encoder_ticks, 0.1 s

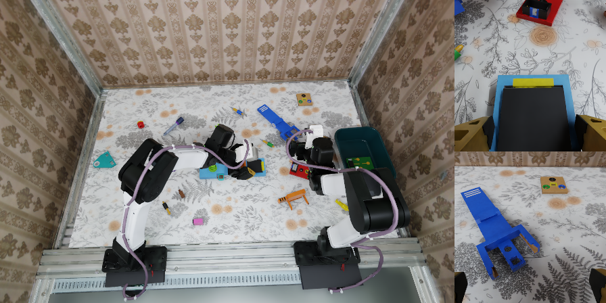R joints 2 89 22 42 3 1, 383 -286 89, 90 0 -43, 1 -100 2, 93. L joints -43 122 70 3 37 35, 314 -88 36, 1 -80 -60, -100 -2 2, 63. Camera -138 -9 939, 49 1 -87, -3 -100 -2
2072,3058,2297,2524,2087,2054,93,1563,3439,2846,2087,2474,2443,63

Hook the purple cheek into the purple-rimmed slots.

2072,3058,2297,2524,2087,2054,93,1568,3436,2842,2079,2473,2444,62
